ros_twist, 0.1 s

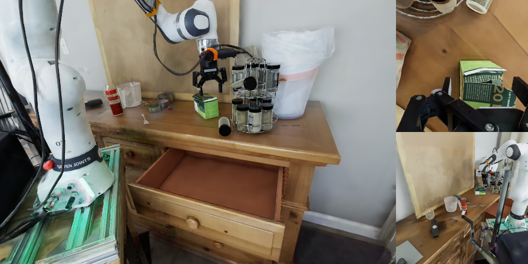R 512 186 108, -1 -11 -99, -100 -4 2, 88. Camera 201 -579 352, 26 85 -46, 94 -33 -8

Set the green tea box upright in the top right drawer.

twist: {linear: {x: -0.002, y: -0.004, z: -0.029}, angular: {x: 0.03, y: -0.01, z: 0.01}}
gripper: {position: 0.087}
